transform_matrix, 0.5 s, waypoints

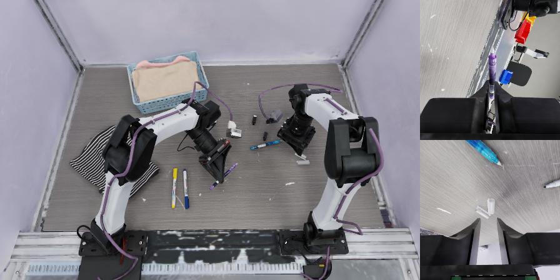R 307 -310 52, -3 0 -100, 80 -60 -2, 32. L 177 -28 114, -61 -61 -50, -35 -36 86, 8. Camera -159 -9 949, 49 1 -87, 0 -100 -2
right matrix: 0.597 0.802 -0.027 0.307 0.802 -0.597 0.002 -0.310 -0.014 -0.023 -1.000 0.052; gripper: 0.032
left matrix: 0.713 -0.349 -0.608 0.177 -0.701 -0.364 -0.613 -0.028 -0.007 0.863 -0.505 0.114; gripper: 0.008

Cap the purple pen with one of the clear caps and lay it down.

right matrix: 0.586 0.810 -0.011 0.313 0.810 -0.586 -0.003 -0.306 -0.009 -0.007 -1.000 0.048; gripper: 0.033
left gripper: 0.000
